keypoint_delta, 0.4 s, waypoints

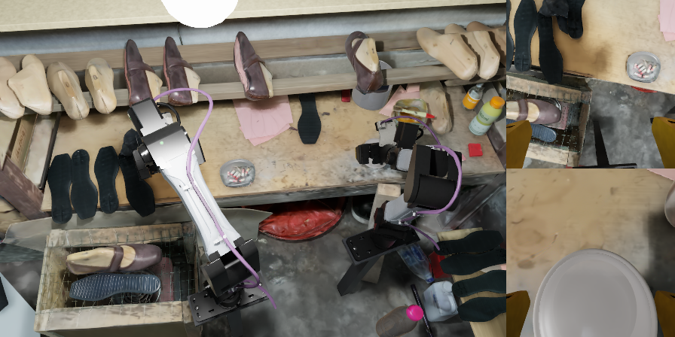R 394 1064 717, -11 73 67, 99 1 15, 93. L -191 785 499, -13 88 45, 95 -2 32, 93. Camera 1104, 0 86 52, 100 0 0

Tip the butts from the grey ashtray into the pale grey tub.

R499513504507500507508497501
